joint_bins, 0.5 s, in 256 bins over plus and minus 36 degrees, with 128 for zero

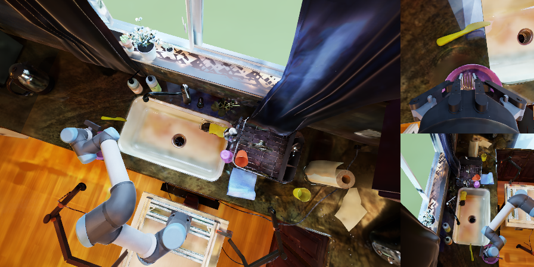R joints -129 -52 79 -122 -97 60, 374 631 47, 13 -2 -99, -16 -99 0, 23. Camera 396 -20 1271, 15 5 -99, 30 -95 0

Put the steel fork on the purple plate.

128 130 130 124 128 128 0
